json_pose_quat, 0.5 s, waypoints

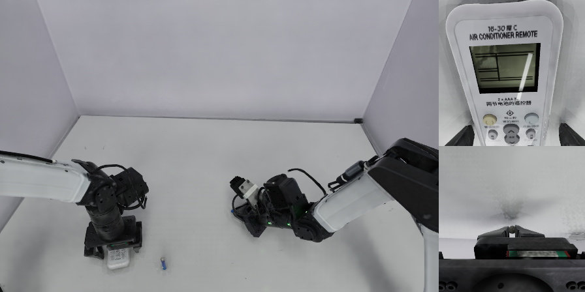R 311 -56 20, 48 65 -59, -80 60 1, 9. L 194 238 18, -1 1 -100, 21 -98 -1, 76. Camera -165 1 671, 76 0 -66, 1 -100 2
{"right": {"position": [0.311, -0.056, 0.020], "rotation": [0.401, -0.394, 0.801, 0.205], "gripper": 0.009}, "left": {"position": [0.194, 0.238, 0.018], "rotation": [0.004, -0.995, -0.104, 0.005], "gripper": 0.076}}

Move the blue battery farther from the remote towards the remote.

{"right": {"position": [0.309, -0.038, 0.097], "rotation": [0.328, -0.276, 0.879, 0.208], "gripper": 0.003}, "left": {"position": [0.193, 0.238, 0.018]}}
